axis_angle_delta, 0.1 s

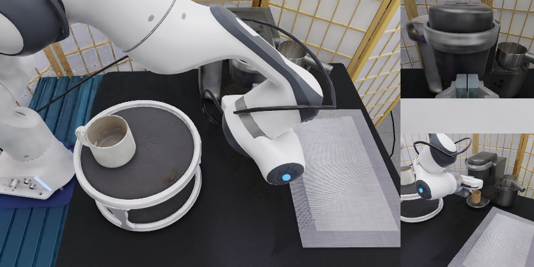R 590 87 228, 4 96 -26, 100 -3 3, 1. Camera 408 -444 785, 3 58 -81, 100 -5 0

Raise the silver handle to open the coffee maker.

position: -1.1 1.4 2.4; rotation: 0.06 1.00 -0.03 1.9; gripper: 0.1
